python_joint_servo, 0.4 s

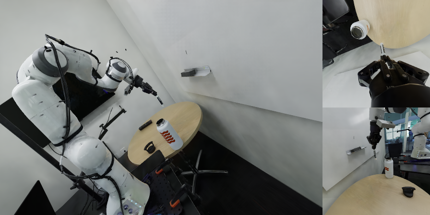R joints 27 5 24 -122 -28 129 91, 414 404 369, 33 -14 -93, 39 92 0, 17. Camera 251 -608 654, 13 92 -36, 78 -32 -54
arm.servo_j([0.473, 0.082, 0.421, -2.133, -0.490, 2.250, 1.586])
arm.gripper.move(0.017)

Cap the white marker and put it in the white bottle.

arm.servo_j([0.479, -0.233, 0.405, -2.449, -0.363, 2.344, 1.425])
arm.gripper.move(0.000)
